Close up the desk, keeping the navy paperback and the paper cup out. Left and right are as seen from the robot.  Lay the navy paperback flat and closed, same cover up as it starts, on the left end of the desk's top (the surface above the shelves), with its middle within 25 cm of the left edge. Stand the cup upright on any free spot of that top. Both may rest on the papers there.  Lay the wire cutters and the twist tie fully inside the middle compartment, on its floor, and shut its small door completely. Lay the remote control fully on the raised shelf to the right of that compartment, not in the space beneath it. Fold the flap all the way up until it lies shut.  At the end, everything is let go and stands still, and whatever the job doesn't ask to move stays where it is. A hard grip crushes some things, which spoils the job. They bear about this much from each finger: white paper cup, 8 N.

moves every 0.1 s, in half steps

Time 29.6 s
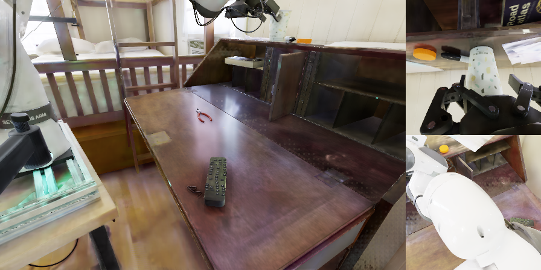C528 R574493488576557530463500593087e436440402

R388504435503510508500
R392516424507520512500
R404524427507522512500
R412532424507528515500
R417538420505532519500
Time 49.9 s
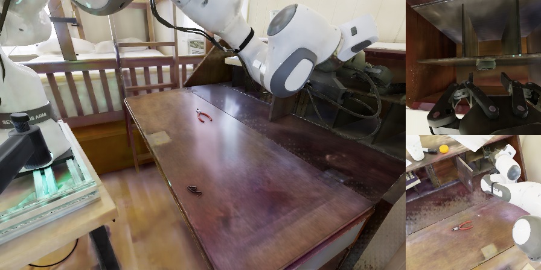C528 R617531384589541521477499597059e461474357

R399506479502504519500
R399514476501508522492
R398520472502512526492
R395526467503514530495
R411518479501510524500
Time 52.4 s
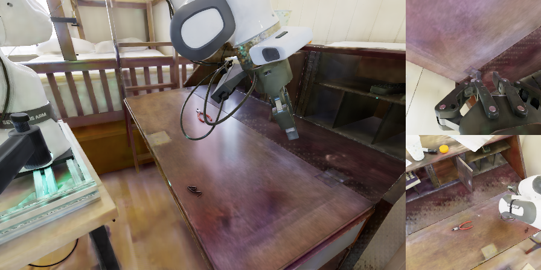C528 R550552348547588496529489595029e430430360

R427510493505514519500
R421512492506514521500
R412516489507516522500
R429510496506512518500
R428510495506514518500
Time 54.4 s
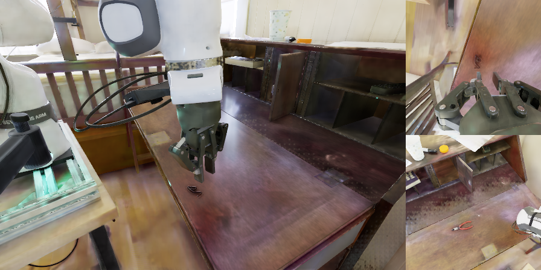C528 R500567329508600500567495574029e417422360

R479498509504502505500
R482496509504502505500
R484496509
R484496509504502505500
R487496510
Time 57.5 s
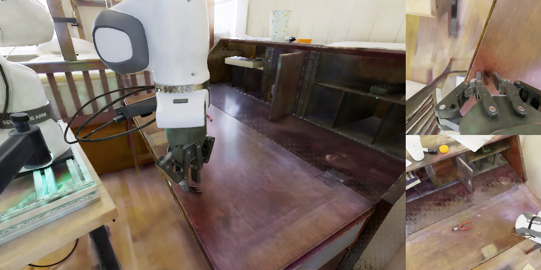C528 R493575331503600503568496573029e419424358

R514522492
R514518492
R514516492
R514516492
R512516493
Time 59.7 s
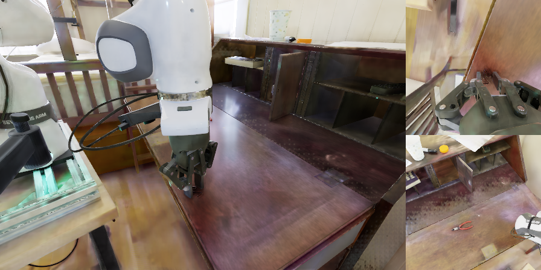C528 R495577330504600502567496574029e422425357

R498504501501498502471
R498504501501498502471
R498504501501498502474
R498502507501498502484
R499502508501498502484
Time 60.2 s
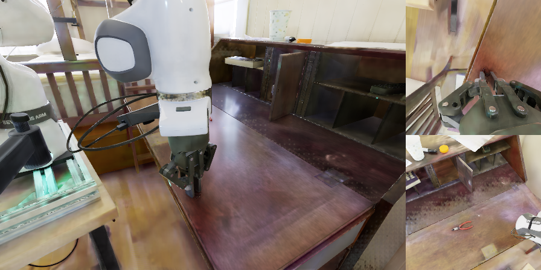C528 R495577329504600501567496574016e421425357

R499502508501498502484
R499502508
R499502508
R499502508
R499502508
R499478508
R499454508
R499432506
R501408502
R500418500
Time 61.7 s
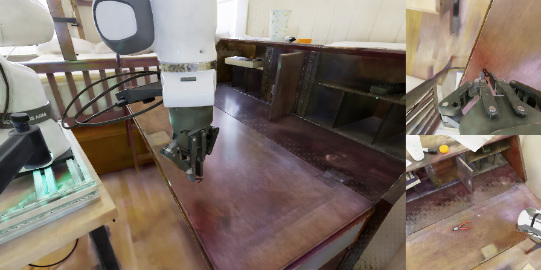C528 R496567330503600501566497575016e415421360

R492486503
R494490502
R496494501
hold
hold
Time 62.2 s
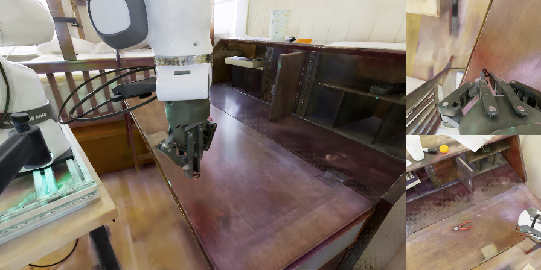C528 R494565330504600502567496574016e413420361

hold
R503502498
R503502498
R503502498
R503502498
R504502499
R504502499
R504502499
R515504523502498499490
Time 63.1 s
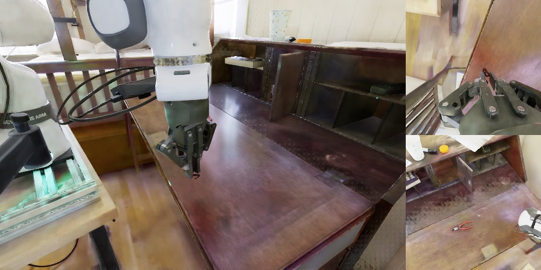C528 R494565330504600502566496575016e413420361

R528504549
R540506572502498496490
R548506586501498494490
R553508590501500494490
R545508569500502493490
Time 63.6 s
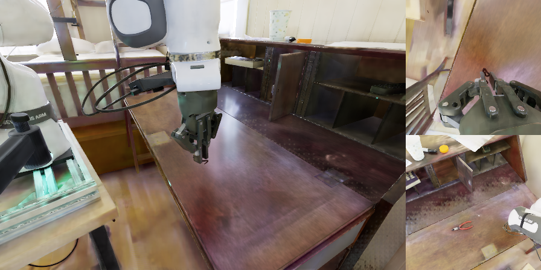C528 R500565344505600503563495577016e414420364

R547510565500504493490
R548512566502504493490
R554514577502504493490
R548514564502504493490
R551514570502504493490
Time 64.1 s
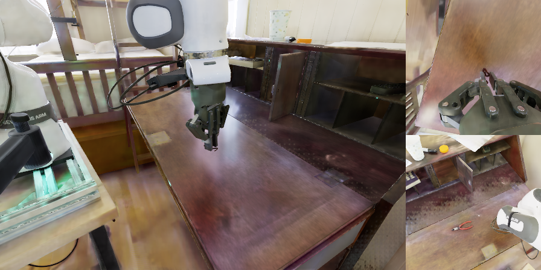C528 R506565357507600505563492577016e417421366

R553512573504506492490
R557512582504506492490
R548512566505506494490
R549512571505506494490
R551510574507508492490
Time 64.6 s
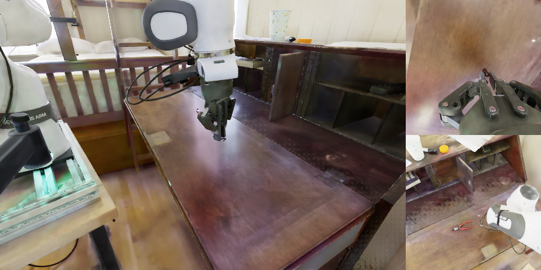C528 R512566370510599507563488577016e420423368

R556510583507508490490
R548510569507508492490
R549510574507508492490
R551508577508510491490
R557506585508510491490
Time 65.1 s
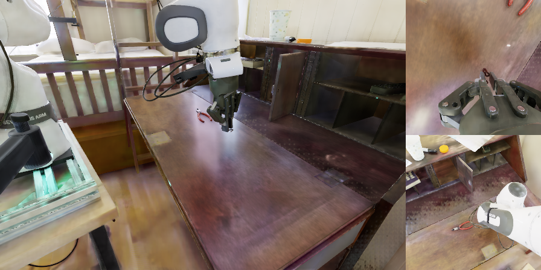C528 R519565383514598511564482575016e424424370

R547508572507508492490
R549506574510510493490
R551504577511512492490
R555502586513512490490e535522523
R546504570510510493490e531520521
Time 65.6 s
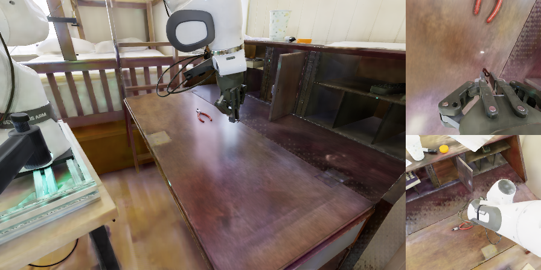C528 R526564397519597516566475571016e427427372

R547504575510510490490
R550502572510512490490
R555502579512514489490
R547504565510514493490
R547502572511514492490
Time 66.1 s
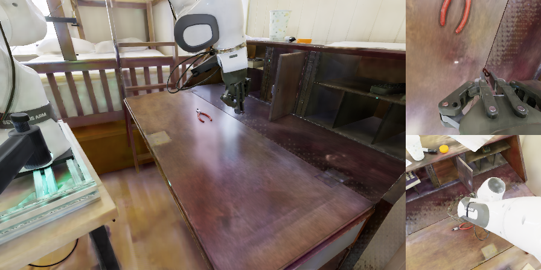C528 R532562409524595521567469567016e430428375

R549500578513516490490
R554496587514516489490
R546500573513514490490
R547500575514514492490
R551500577516516491490
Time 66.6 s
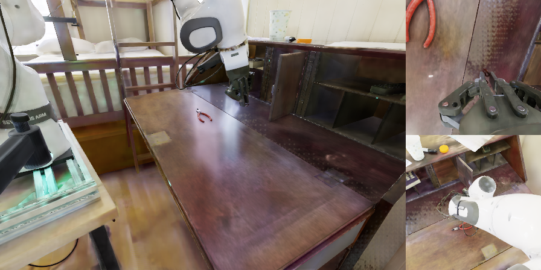C528 R539560423530592526569460560016e434431378

R555498586517518489490
R547502572516516491490
R553506573517518489490
R565508572519520488490
R574510577520522487490
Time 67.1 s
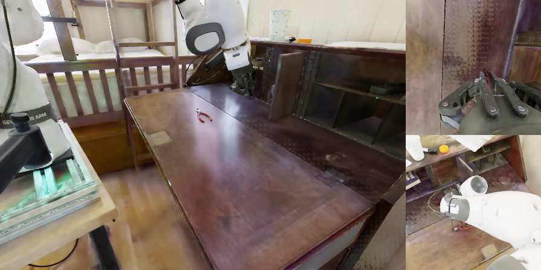C528 R545558435537587531571451551016e438435381

R560512562516516491490
R568518559517518489490
R578518556519520488490
R588520559522524486490
R596524563522524486490
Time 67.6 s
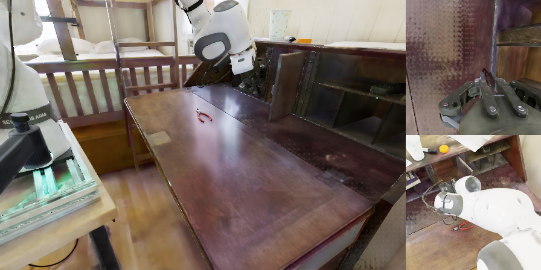C528 R558558445547580536572441537016e445443384

R598526566522522486490
R597528564520522487490
R600528562517518489490
R599526560511514492490
R597526554507512492490
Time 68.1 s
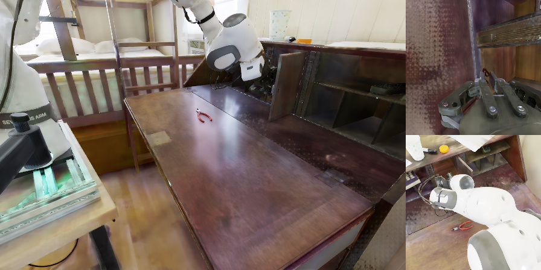C528 R572559455555574539571434525016e453456390

R584528551505508496490
R571528547503506498490
R560528540
R551528531
R542528526
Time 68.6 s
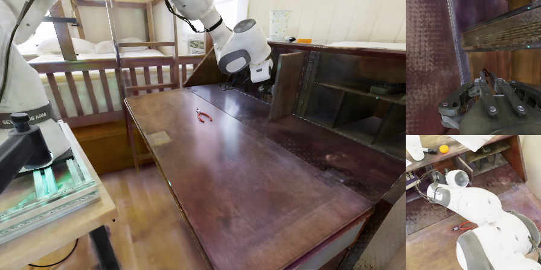C528 R583561461557572540570432522016e456466396

R534528522
R529528521
R525528519
R523528520
R522528519
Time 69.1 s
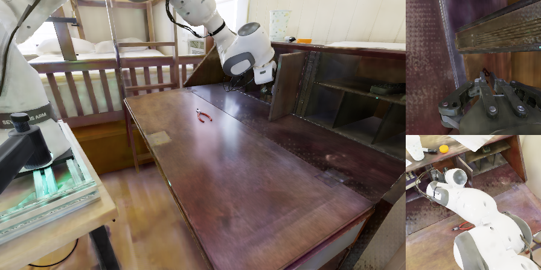C528 R587563464557572540570432522016e457471399

R517526515
R512522513
R509520508498502501514
R506518508498502501509
R505518506497502500509
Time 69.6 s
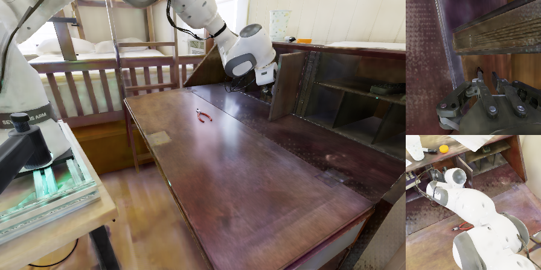C528 R588564465557572540570432522024e458474400

R505518506
R502518506
R502512506
R502506503
hold
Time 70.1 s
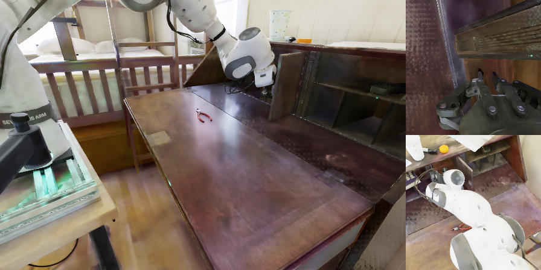C528 R588567466557572539571433522024e457476402

R502496496
R501496494
hold
hold
hold
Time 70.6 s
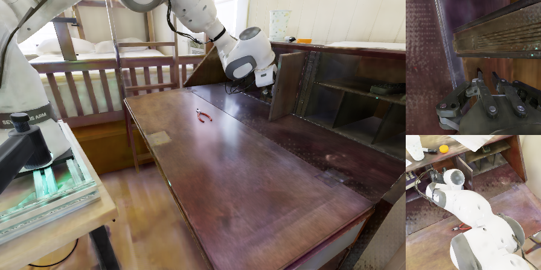C528 R589566466558572539570432522024e458476402

hold
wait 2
R496500501
R494500502
R494500502
R494500502
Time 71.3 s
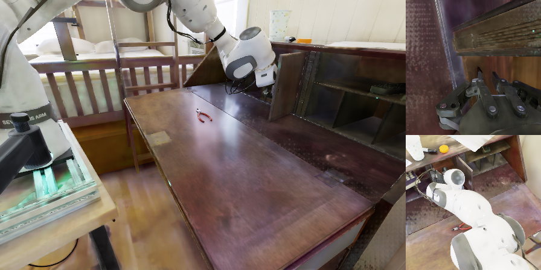C528 R589566465558572539570432522024e458476401

R496500501
hold
hold
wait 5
R493486498
R491476494
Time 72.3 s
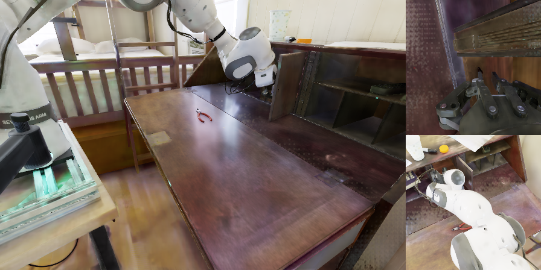C528 R588566465558572539570432522024e457475401

R467470480
R448466464
R427470450
R412472441
R418478445
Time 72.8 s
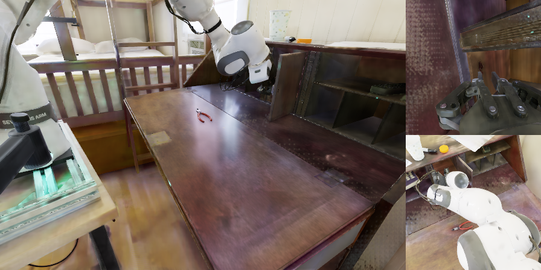C528 R582561461559571539570431520024e456465396

R412482447495498506500
R407484447494498509500
R402486447494498509500
R422486457495500506500
R419498473489500516507
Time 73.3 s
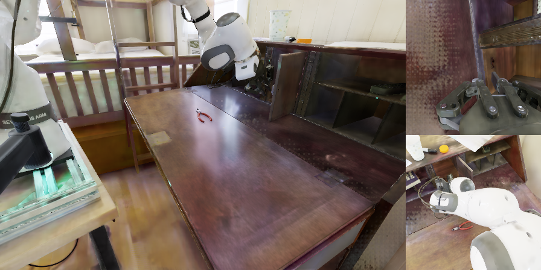C528 R565558453555574539572435523025e450451388

R417510490484500525507
R423514501483500528505
R424512515480502530506
R421514522476504531507
R436512521478504527500
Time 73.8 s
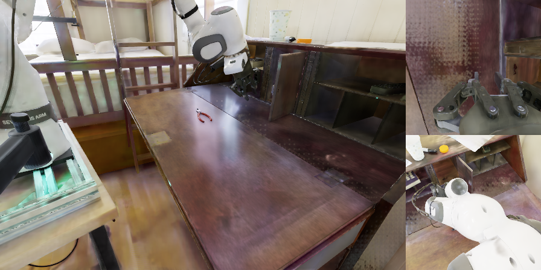C528 R549563454540587529581452532038e441443398

R432508519473504523507
R427510513467502523506
R440506503472502519500
R435500497467502515500
R429494489463504513500
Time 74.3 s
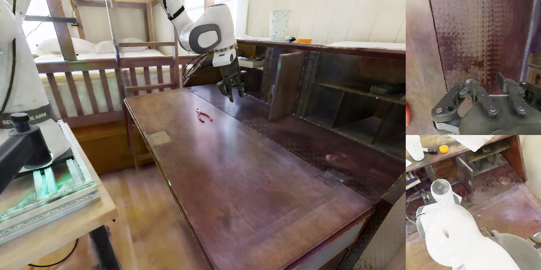C528 R535567456528595512587470540044e431440409

R440490488467504510500
R436480486465504507500
R430476478461504505500
R443474478467504503500
R439468476464506499500
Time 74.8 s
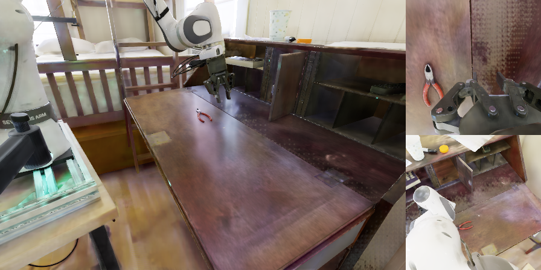C528 R521567451523597488589484543044e421437415

R434466472460508497500
R450466478466506495500e442488529
R445466481464508492500e437492533
R445464481461510492500
R460466487468508491500
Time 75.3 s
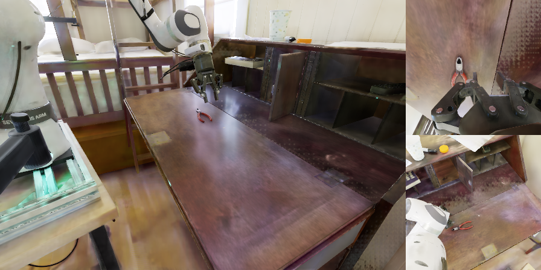C528 R508565444522591464591494541044e411434419

R467466493470508490500
R474468492472508489500
R480468493473508488500
R487472500478506487500
R494474505480504487500
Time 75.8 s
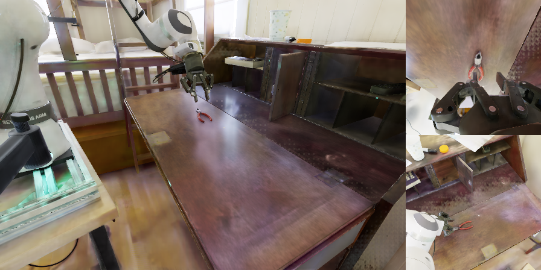C528 R499563439522584450593498536044e406434422

R499474508482504489500
R503476510482504489500
R505476514483504488500
R509476516483502488500
R511476517485502487500
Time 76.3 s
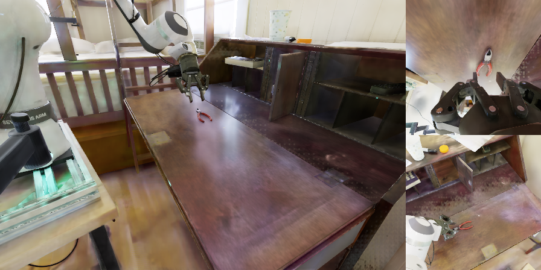C528 R494562436522578441594499533044e403435424

R512476519486502488500
R517476522490500490500
R522476526493498490500
R526476528494498492500
R527476529496498491500
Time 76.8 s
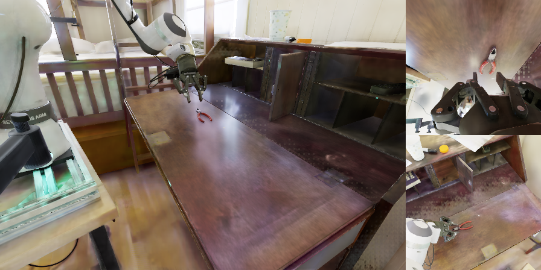C528 R493562435522575438595499531044e402436425

R527476529497498492500
R529476531497498492500
R525480529497498492500
R518486524496498495500
R511494514
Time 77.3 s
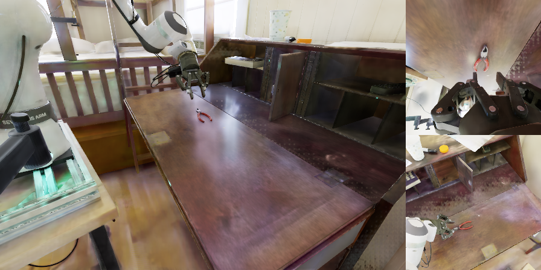C528 R496559438525573437594496532044e401437427

R505500506
hold
hold
R496500498
R494500499
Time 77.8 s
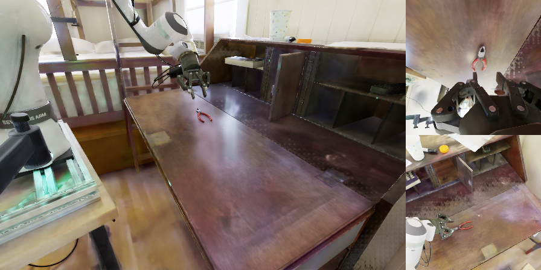C528 R497559439526572436594495533044e401438428

R493500500
R493500500
R493500500
R494500502
R496500501
R496500501
hold
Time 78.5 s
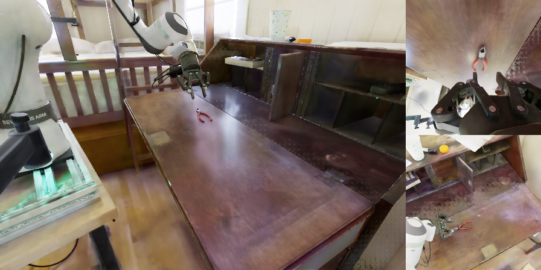C528 R496559439525572436595495532044e401438428

R494514502
R492528506
R492542506
R494550505501500502500
R500554503
